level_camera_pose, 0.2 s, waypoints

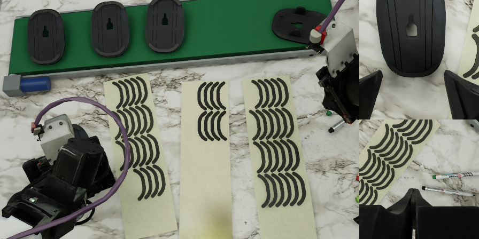R 197 713 323, -44 77 46, 73 1 68, 0. L -277 813 225, -26 73 63, 93 3 36, 87. Camera 852, -9 92 38, 100 9 0
R549678331456577546573501568000 L431703306474573563593503536087

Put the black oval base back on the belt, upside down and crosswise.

L431706305473572564592501538087
